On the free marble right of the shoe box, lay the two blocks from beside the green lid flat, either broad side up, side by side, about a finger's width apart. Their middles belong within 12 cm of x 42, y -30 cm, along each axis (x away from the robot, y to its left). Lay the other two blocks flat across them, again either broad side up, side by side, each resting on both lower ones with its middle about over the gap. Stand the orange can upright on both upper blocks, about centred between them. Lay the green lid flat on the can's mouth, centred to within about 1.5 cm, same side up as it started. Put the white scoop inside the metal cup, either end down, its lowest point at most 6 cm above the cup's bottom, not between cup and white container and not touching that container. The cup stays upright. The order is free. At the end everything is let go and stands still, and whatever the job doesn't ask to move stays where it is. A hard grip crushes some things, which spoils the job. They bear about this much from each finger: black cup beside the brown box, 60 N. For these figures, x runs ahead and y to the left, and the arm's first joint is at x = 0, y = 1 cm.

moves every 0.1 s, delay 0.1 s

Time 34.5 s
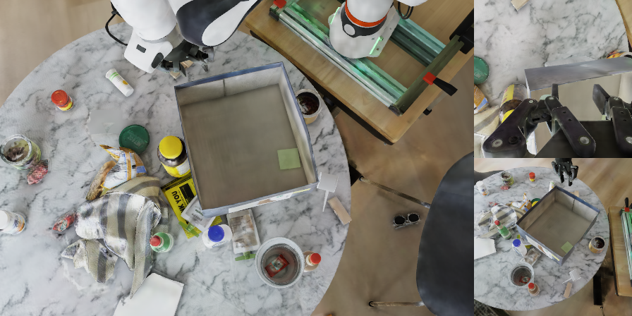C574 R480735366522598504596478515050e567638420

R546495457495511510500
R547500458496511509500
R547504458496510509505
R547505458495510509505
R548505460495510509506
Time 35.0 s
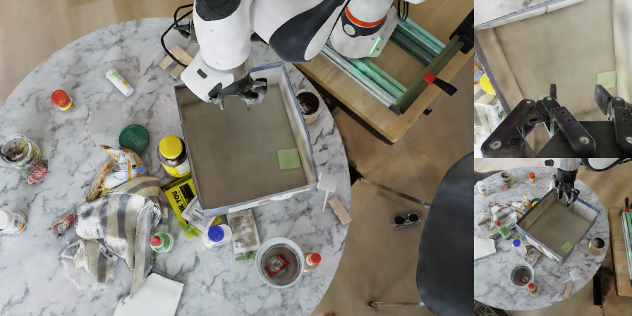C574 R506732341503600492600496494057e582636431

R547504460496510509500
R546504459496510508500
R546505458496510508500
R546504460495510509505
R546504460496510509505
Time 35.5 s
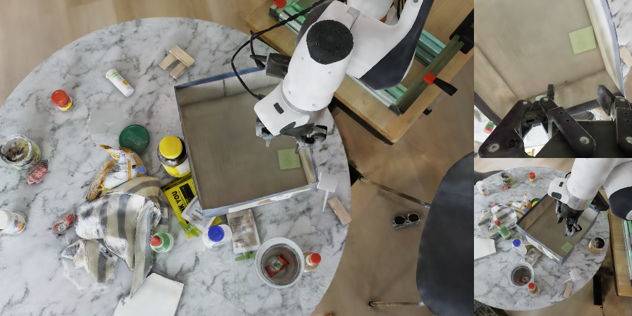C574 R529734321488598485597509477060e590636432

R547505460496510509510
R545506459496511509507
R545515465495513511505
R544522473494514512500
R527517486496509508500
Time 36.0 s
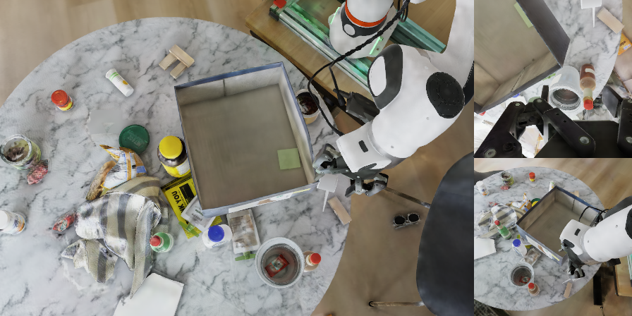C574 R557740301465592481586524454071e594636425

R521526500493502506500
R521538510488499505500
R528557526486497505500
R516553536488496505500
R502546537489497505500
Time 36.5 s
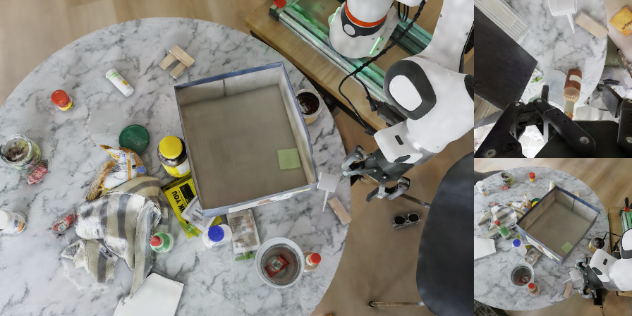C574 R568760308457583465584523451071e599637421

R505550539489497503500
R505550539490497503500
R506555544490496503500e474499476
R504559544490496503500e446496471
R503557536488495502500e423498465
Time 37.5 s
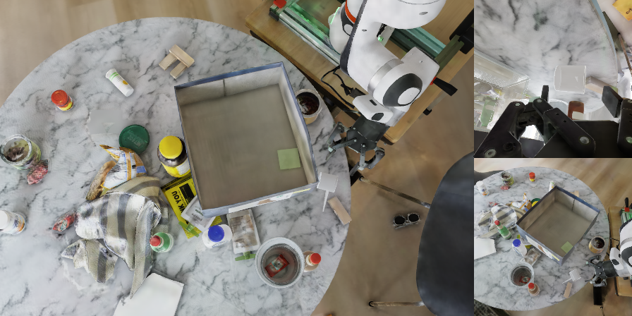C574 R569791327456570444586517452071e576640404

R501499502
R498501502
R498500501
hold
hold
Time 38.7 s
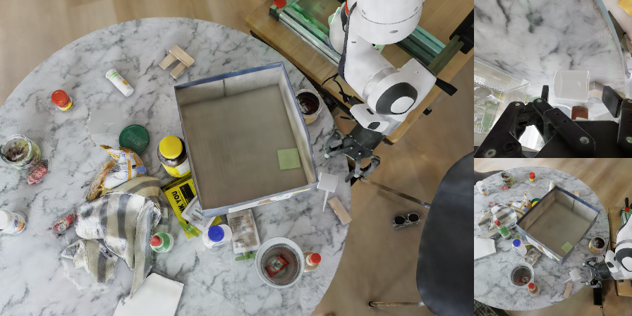C574 R564798323453570447584517449071e561647397

R495509490
R499505494499499500460
R499503496499499500460
R500501498500500500460
R501500499500500500460
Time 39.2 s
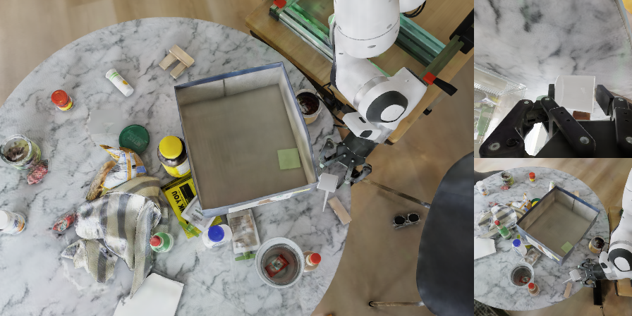C574 R563801320453570446584517449047e554651393

R501500499500500500460
R501501500500500500460
R501501500500500500460
R501489499500500500460
R501477499
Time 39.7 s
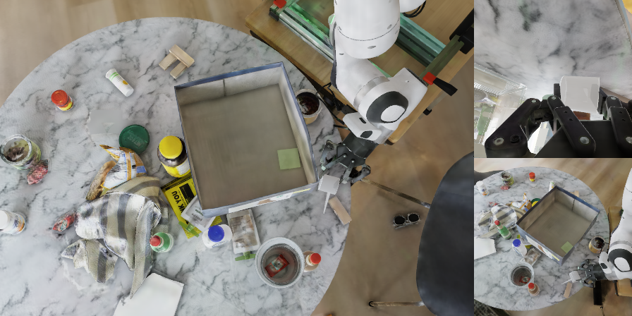C574 R563800320453570446584517449045e560649396

R499456494503496504490
R499446490507493509490
R499441484509491511490
R500442481511490512490
R497444481512490513490
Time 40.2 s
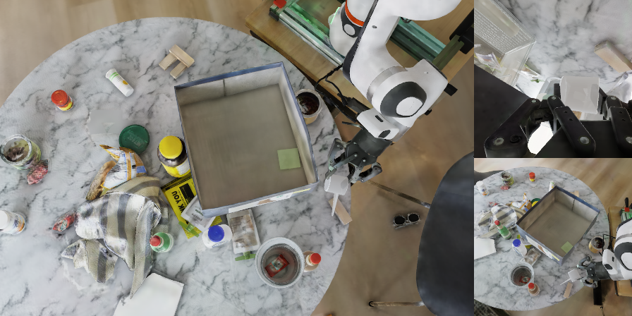C574 R563773313449568447586537464045e591639412

R497444480512491513490
R497444480511491512490e535505531
R496442479511490513490
R489440474513487515490e494496523
R483438470515486517490e487495515
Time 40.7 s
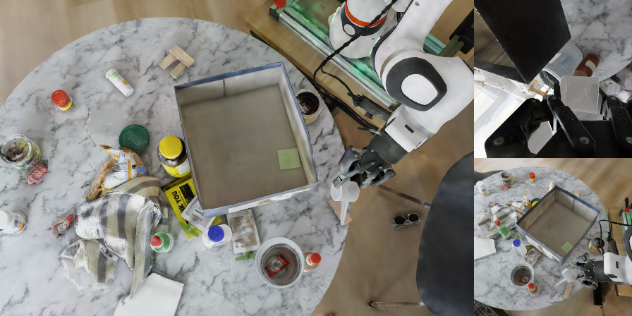C574 R561746302442564450578561488045e609639424

R476451471518485512490
R473466473520486506490
R481484483514491502490
R483490485514492498490
R492497493511494498490
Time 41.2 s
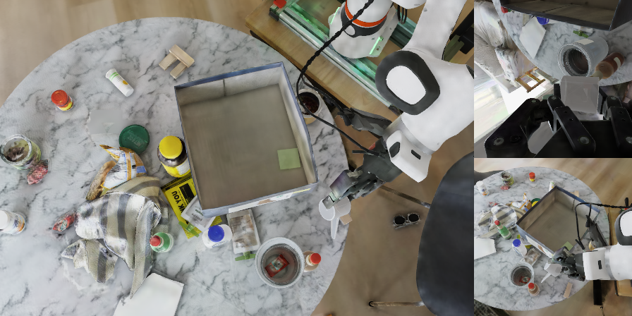C574 R551731291444570455569569522045e598637423

R483494487515493496490
R488497490511494498490
R477498484515493495490
R467502481520489496490
R457505471524488493490
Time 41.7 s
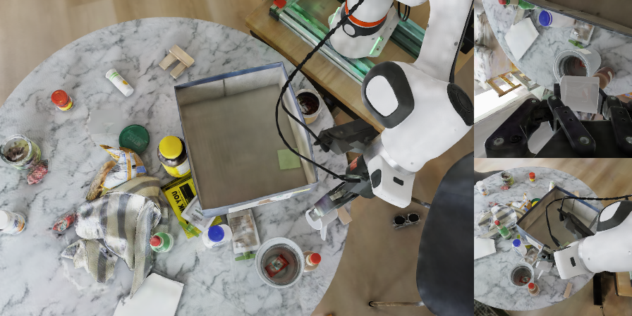C574 R539730285454583470567555549045e585638413

R457507466524488493490
R469512470524487494490
R477512472523486495490
R492521473516484495490
R500527473511482496490
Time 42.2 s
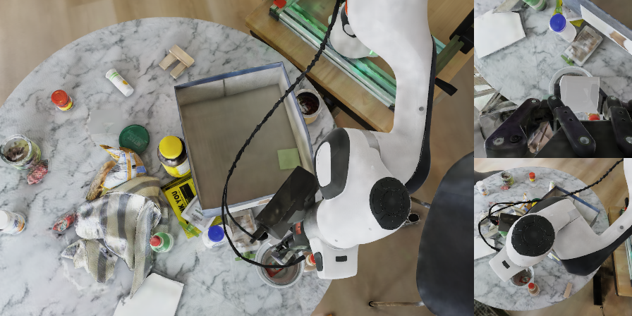C574 R525739270467594497554522582045e565649390

R504528480507484497490
R504524485507487497490
R501515492505491498490
R499511497503494499490
R499503500501497500490
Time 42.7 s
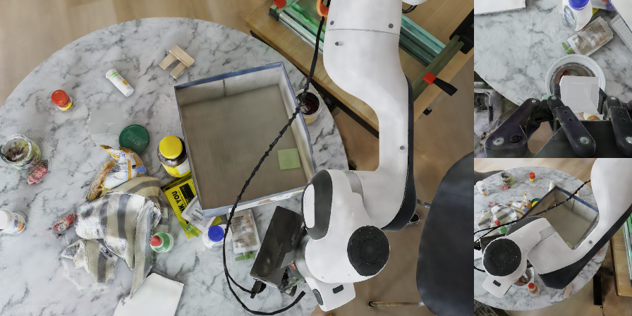C574 R527751264472596500536510593045e558658380

hold
R499498499
hold
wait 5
R499513500
R499526500
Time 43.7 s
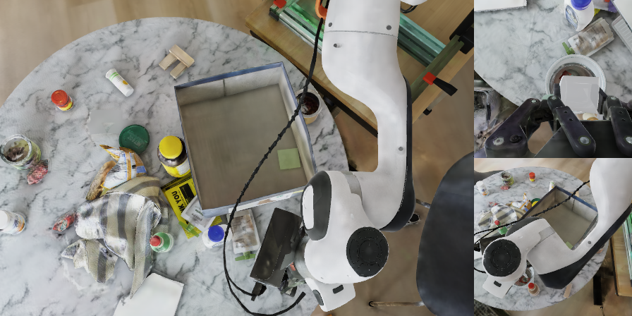C574 R526752264472596500534509593045e558659379

R500539499
R499540499
R499537499
R499536499
R500528499
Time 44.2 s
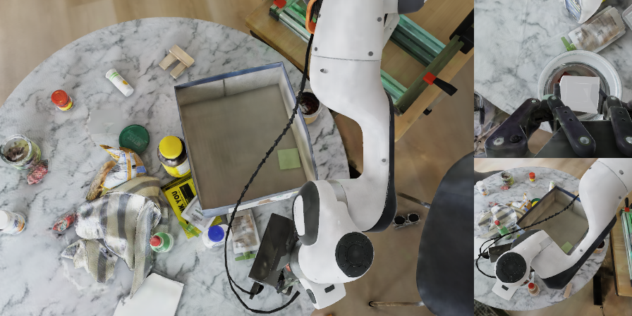C574 R526770264473596500534509594045e554664376

R500520499
R499507499499500500514
R499502500500500500509
R499501500500500500509
hold
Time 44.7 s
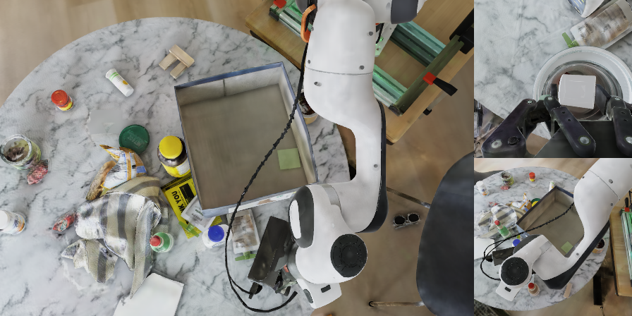C574 R526777264473596500534510593054e553667374

hold
hold
R500487500
R500474500
R504461505499505499500
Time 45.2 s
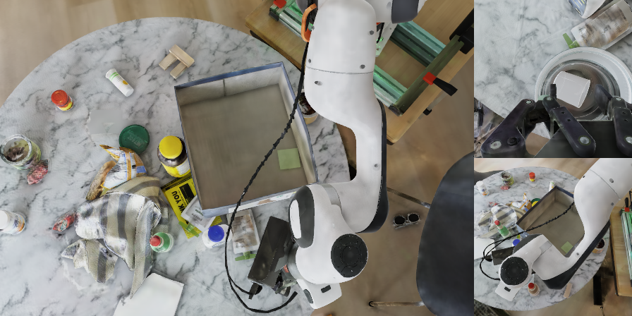C574 R526775263472596499534510593054e554666374

R509459509499511498500
R512471512497519496500
R513481512495526494500
R514490514494528494500
R516490514495528494500
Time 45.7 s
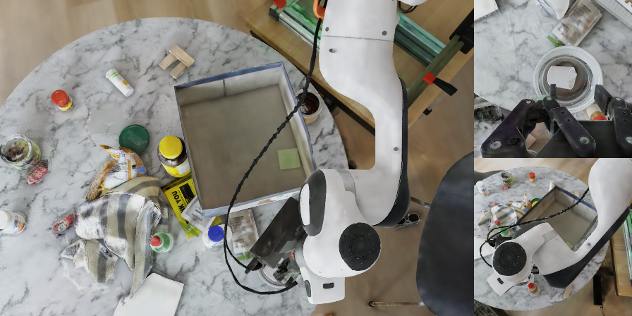C574 R531759267479598502563513576054e558658381

R519493513496528496491
R518496512497528497491
R518501512497529498493
R520502512497529498500
R520503511497528498500
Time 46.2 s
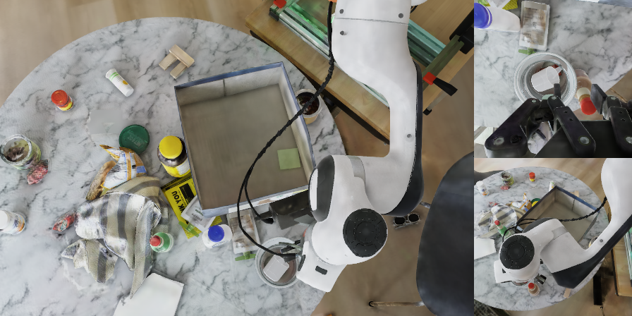C574 R540756274487599504594512531044e561653385

R520504511496528498500
R515503509495529498500
R512503508495529498500
R509504507497528499500
R510507508498528500500
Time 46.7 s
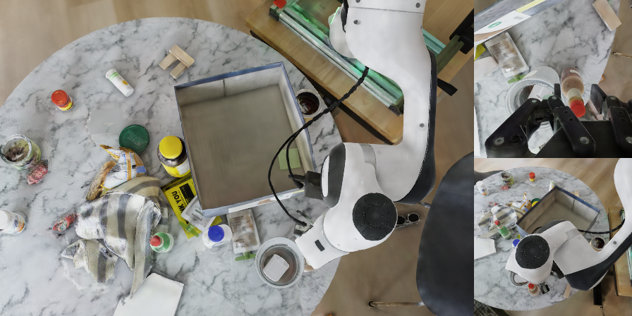C574 R547758278492600502597508477044e565649389

R512509509498529500500
R512509510498529500500
R512511511499529500500
R514513512499529500500
R516516513499529500500e512496502
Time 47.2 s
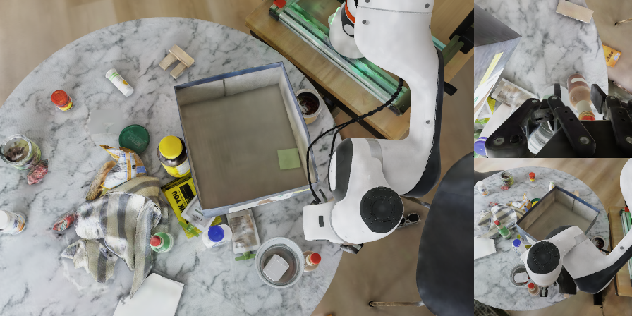C574 R553763283494600504571507429044e568648390

R515516515498529500500
R517518515498529500500
R516519517498529500500
R514518514499529500500
R512514512499528500500
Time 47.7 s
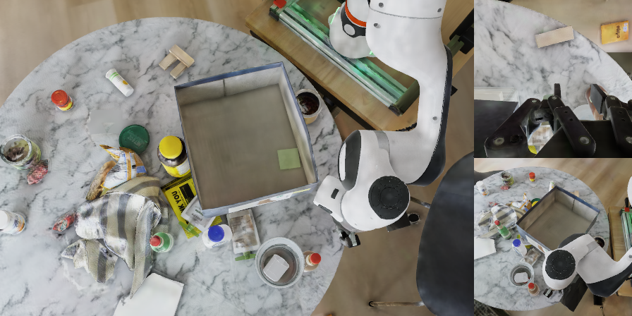C574 R561773291496600504523505403044e572646391

R512513511499528500500
R512515513498529500500
R514518514498529500500
R515519514498529500500
R513517512499529500500
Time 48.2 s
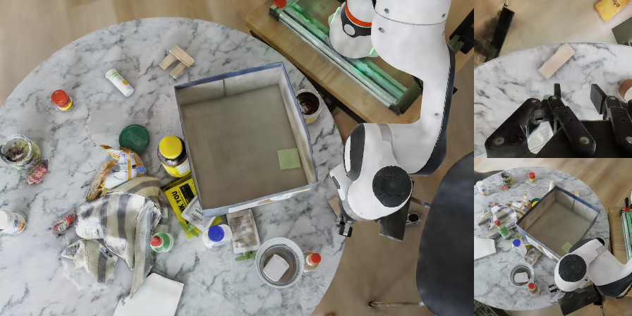C574 R568781297499600503468502405044e574646391

R510515509499529500500
R506512505498528500500
R505511504498527500500
R503510503499523500500
R502509501499519500500
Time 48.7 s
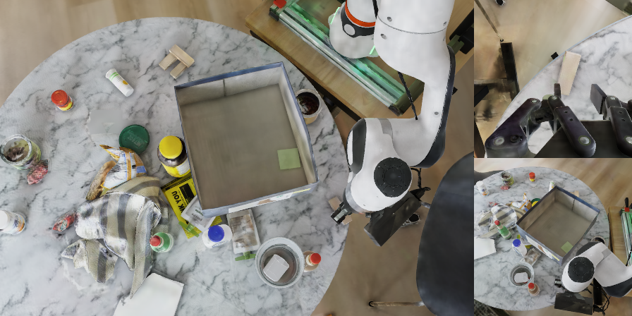C574 R572788301500600501423500437044e576647390

R500508499499513500500
R500507500500508500500
R500503500500504500500
hold
hold
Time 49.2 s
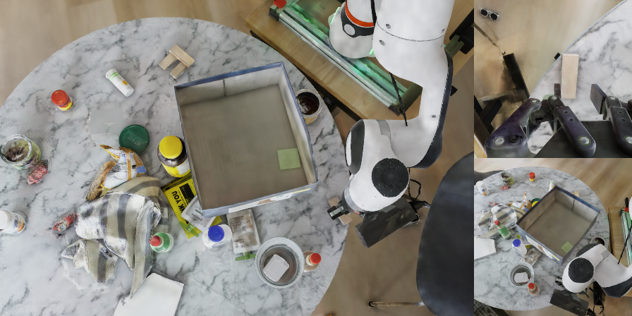C574 R572790301500600500415500448044e576648387

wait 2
R501511501
R501521502
R500529501500499500500
R499528499
R499519498
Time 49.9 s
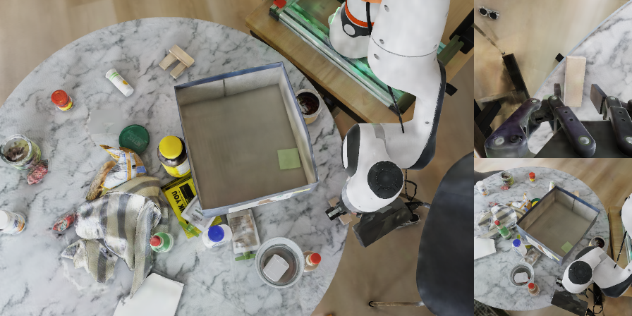C574 R572799302500600500415500448044e575651384

R500513498
R499506499500500500460
R499504499500500500460e507501496
R500502499500500500460e508500498
R502501499500500500470
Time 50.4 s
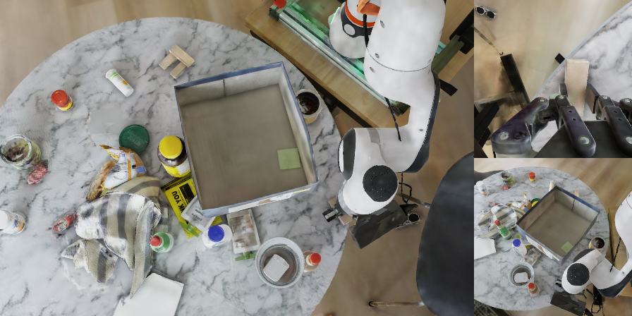C574 R572804301500600500415500448026e575654380

R501500500500500500475
R498500500500500500475
R499500500500499500475
hold
hold
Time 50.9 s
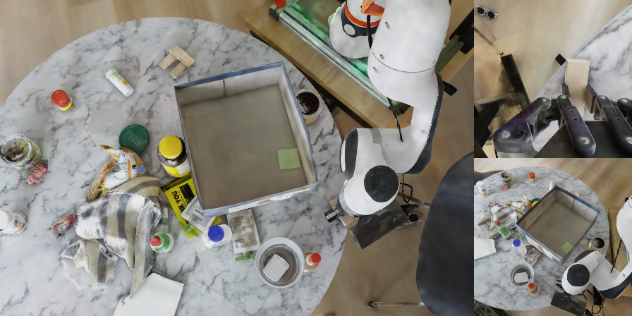C574 R572804301500600500415500447026e576654379

hold
hold
hold
R500488500
R500475501
R498454506501499499490
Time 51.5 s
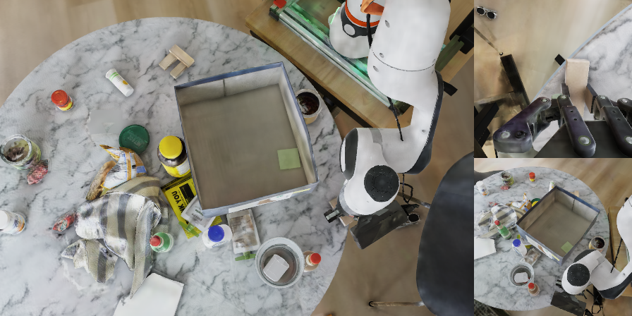C574 R572802301500600500415500447026e576652382

R496443511501497499490
R494438513502496499490
R495439514502497498490
R496440513502497498490
R494439513502496498490
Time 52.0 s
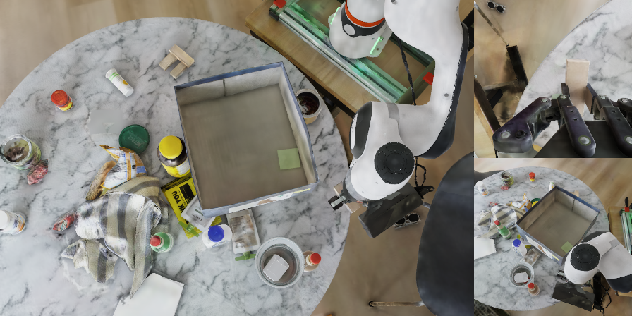C574 R569772306501600502418502443026e580641402

R491440516502495498490
R488442518502495498490
R478449526502496498490
R473454531502496498490
R464466536501498498490
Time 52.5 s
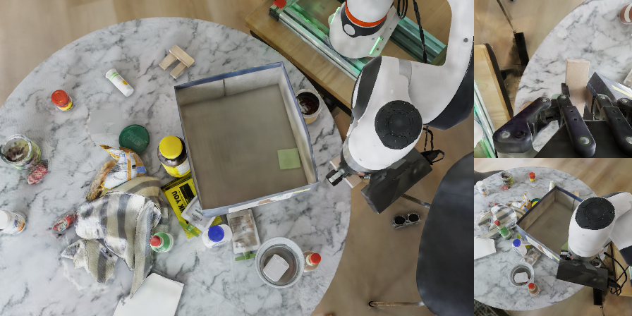C574 R558740317502600506423505436026e584636423

R461475539
R457489541
R456496542499499500490
R455501541
R455503541
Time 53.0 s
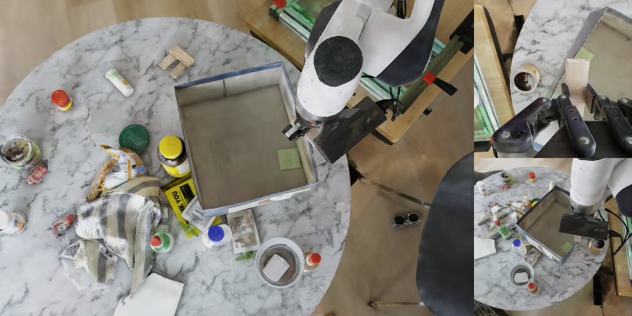C574 R537733336503600506423506436026e586636436

R454503540
R454503540499499500490
R455502540
R455503540
R454503539499499500490
